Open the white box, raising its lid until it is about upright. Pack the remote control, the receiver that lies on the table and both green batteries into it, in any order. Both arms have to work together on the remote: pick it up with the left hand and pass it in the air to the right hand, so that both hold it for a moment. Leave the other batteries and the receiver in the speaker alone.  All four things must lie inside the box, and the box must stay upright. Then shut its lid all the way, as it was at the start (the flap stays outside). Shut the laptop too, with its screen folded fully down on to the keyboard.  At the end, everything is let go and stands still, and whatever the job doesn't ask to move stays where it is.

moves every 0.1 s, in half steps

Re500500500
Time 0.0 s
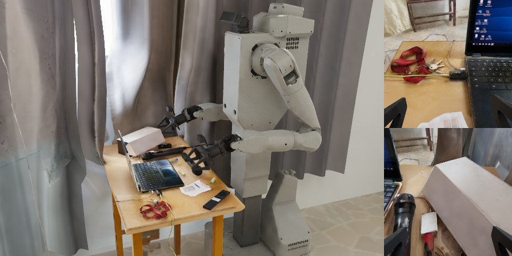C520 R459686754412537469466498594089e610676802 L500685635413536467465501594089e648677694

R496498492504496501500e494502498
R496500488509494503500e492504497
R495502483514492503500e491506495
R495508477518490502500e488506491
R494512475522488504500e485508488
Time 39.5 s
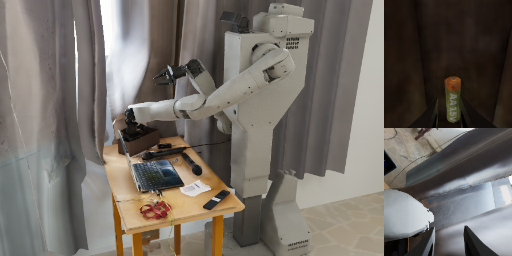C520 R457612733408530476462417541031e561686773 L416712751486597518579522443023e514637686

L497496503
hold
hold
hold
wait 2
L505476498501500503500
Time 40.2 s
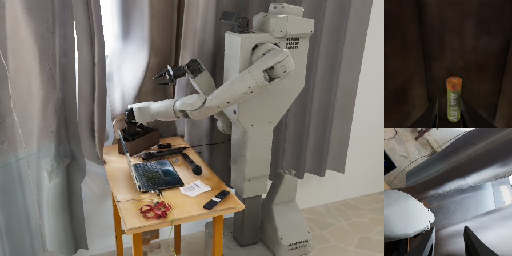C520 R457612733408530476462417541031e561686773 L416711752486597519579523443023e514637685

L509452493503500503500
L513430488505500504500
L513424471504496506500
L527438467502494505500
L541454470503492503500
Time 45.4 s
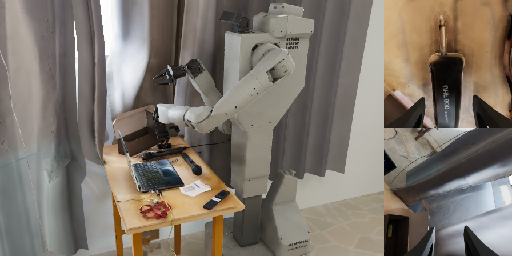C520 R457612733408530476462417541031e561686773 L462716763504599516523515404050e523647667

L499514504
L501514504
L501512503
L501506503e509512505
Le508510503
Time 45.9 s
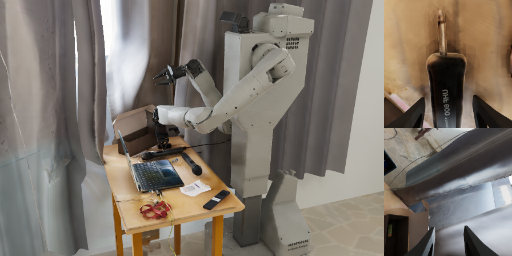C520 R457612733408530476462417541031e561686773 L462718764503599516523515404050e523648668

L503500503
hold
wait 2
L500500500500498500494
L500500500500498500494
L500500500500500500488
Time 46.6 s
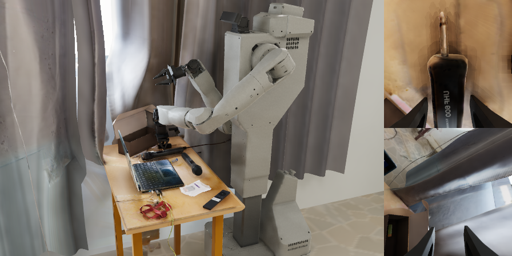C520 R457612733408530476462417541031e561686773 L462718764503599517523515404042e524648669

L498500499500500500488
L498500499500498500488
L500500500500498500488
L500500500500500500488
L500500500500500500488
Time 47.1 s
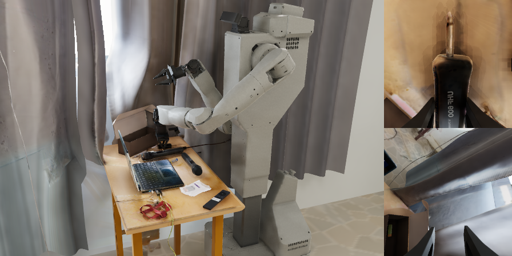C520 R457612733408530476462417541031e561686773 L462718764503599516523515404030e524648669

L500500500500500500494
L500500500500500500494
L500500500500500500494
L500500500500500500504
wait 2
L503474497
L506448496
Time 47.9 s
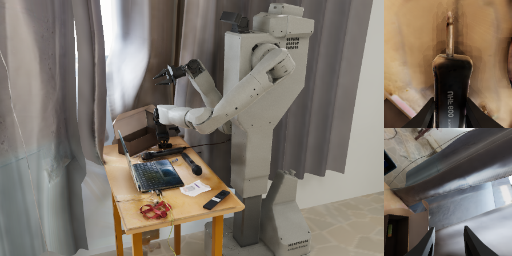C520 R457612733408530476462417541031e561686773 L462717764504599516524514404030e524648669

L508420496504498501500
L500404489503494503500
L493420483501488503500
L492442487503484503500
L491464490505476504500
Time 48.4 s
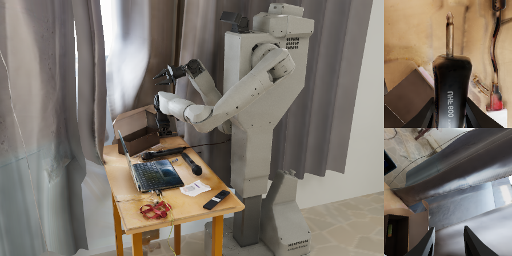C520 R457612733408530476462417541031e561686773 L463697764501598518530517406030e522644663

L489478490505470504500
L484486490506466506500
L484488492508464507500
L482488491509462505500
L482490491509462505500e511510487
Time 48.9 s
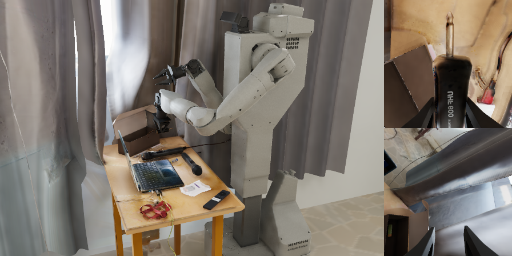C520 R457612733408530476462417541031e561686773 L458692762489597523559525423030e525647660

L482488491508462507500e512510490
L482488491508462507500
L481486493508464507500
L486492493509466505500
L482494496507472505500
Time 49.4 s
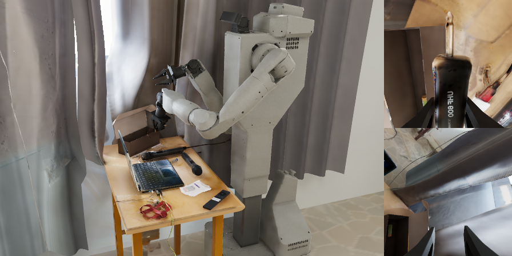C520 R457612733408530476462417541031e561686773 L454689761476594524578534447030e527650659

L477496498505478504500
L457502506502490501500
L437506509
L427506520501504498500
L426504522499510497500
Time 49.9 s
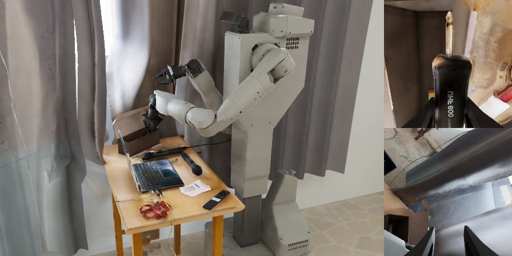C520 R457612733408530476462417541031e561686773 L442692761476594523581533452030e525649666

L434502523499510497500
L439516521499508497500
L443532522499508497500
L469524516
L484526514499502497500
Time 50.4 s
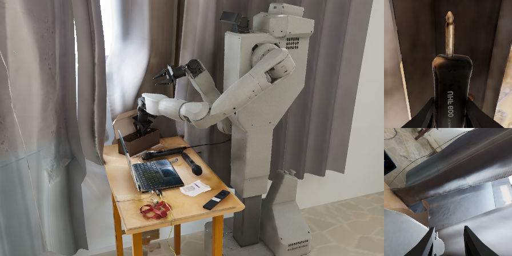C520 R457612733408530476462417541031e561686773 L429698765479595523579530447030e519644678

L489534513499502497500e491488526
L486540510e490488528
L488528509496500499500
L489512507
L493510508
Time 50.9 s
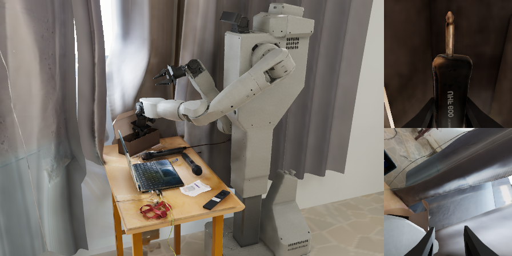C520 R457612733408530476462417541031e561686773 L427706766481596521580528446030e518643684

L495512507
L496516505501500498500
L496516505
L496514505
L498514506498502499500e494490511
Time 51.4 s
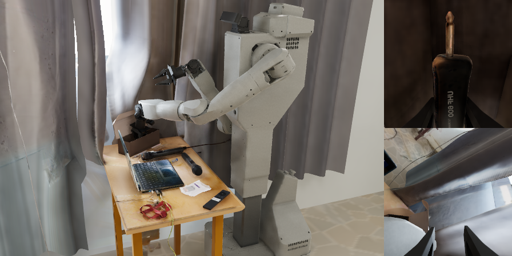C520 R457612733408530476462417541031e561686773 L426710767482596521580527446030e518642686

L498512506e492488510
L496502505500500500514
L490492503502500501506
L496494501
hold
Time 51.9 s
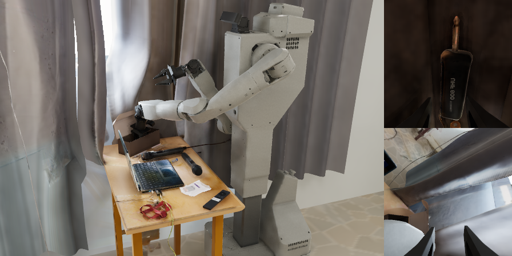C520 R457612733408530476462417541031e561686773 L426711768483596521579526445036e517641687

hold
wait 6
L506476496501500503500
L511450493502500505500
L513432488504498506500
L513432475502496505500
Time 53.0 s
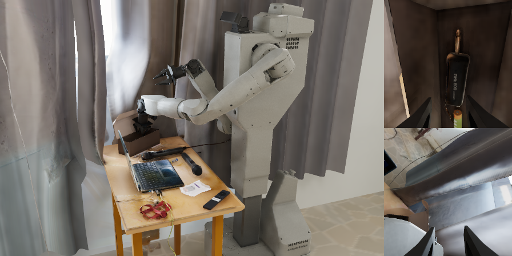C520 R457612733408530476462417541031e561686773 L429700769480595523578530445036e517641680

L511454476
L528464480502496505500
L547464481502492505500
L565472479502490505500
L568490471502488505500
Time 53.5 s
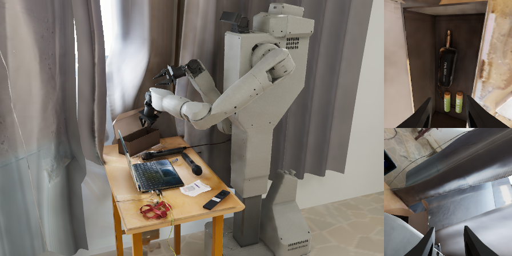C520 R457612733408530476462417541031e561686773 L439689765474594524580535451036e520643667

L566498471501490503500
L564502464500492500500e529514438
L562498458500492500500
L552496457502494501500
L539500444501496498500
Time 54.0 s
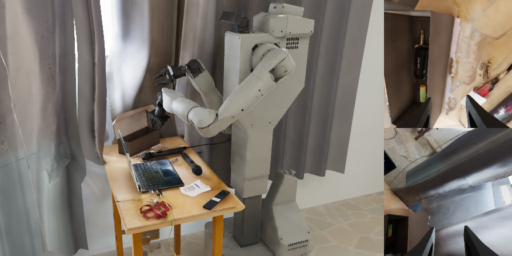C520 R457612733408530476462417541031e561686773 L454687757472593524583536456036e527646652

L536504436499498496500
L535506427500500494500
L533506425
L533506425499500496500
L535508426498502493500
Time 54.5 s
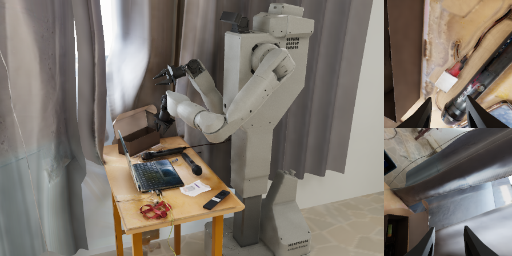C520 R457612733408530476462417541031e561686773 L461687742476594524584533456036e533647639

L523506447
L523504447499500496506
L530504441499500496506
L536502434502502494500
L525508443
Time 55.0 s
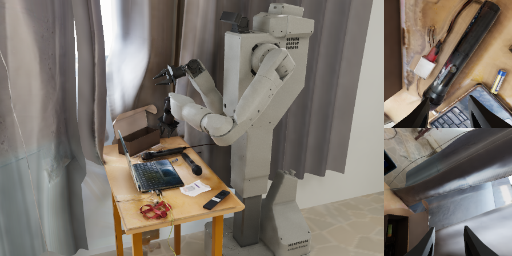C520 R457612733408530476462417541031e561686773 L469687727481595525584529455041e542646626

L524508440499500496500
L531506439498502495500
L537502433500502494500
L522504444e540500466
L523506442499498496500e542502466
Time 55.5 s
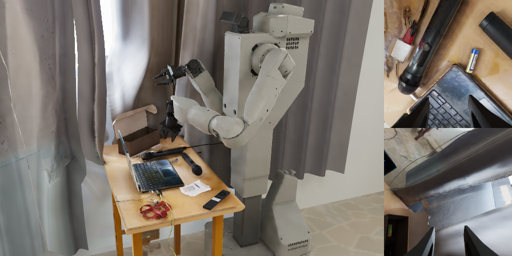C520 R457612733408530476462417541031e561686773 L474687714484596525585526454041e550644616

L532510439500502494500
L541506434500502494500
L525506443
L522504444498500495505
L530504441500502494505
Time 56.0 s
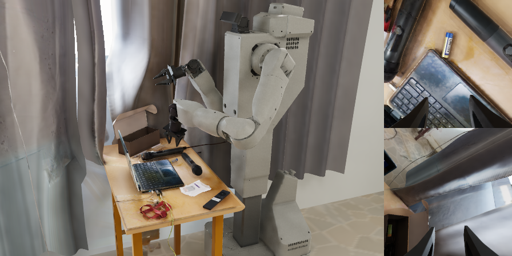C520 R457612733408530476462417541031e561686773 L481688700489596525585522452044e561641607

L535502432500502494500
L525506441
L524506445499500497500
L532504441499502496500
L538502435500502494500
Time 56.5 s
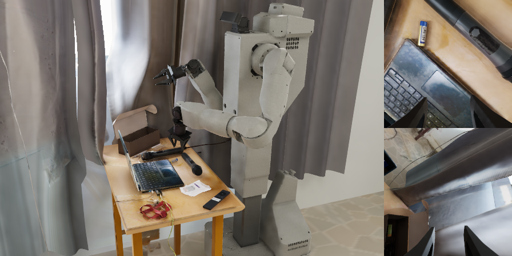C520 R457612733408530476462417541031e561686773 L488688687493596526584519450045e571637599

L525506441e547490476
R501514498499500497500 L525506443499498496505e546490478
R499530497498500495500 L534508442500502494505
R499540497497500490500 L540506436500502494500
R501534498499500491500 L527504444
